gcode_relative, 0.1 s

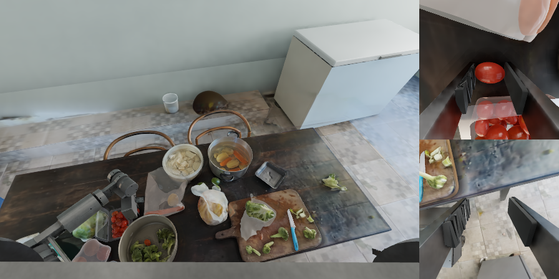R 213 -656 172, 47 13 -87, 2 -99 -14, 44. L 422 365 17, -12 -4 -99, -94 -31 13, 31. Base. Camera 65 -1 1028, 63 0 -77, 0 -100 0

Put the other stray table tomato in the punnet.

T1 G91 G1 X0.0 Y0.0 Z0.0 A0.0 B0.0 C0.0 S44.4
T2 G91 G1 X0.0 Y0.0 Z0.0 A0.0 B0.0 C0.0 S25.8
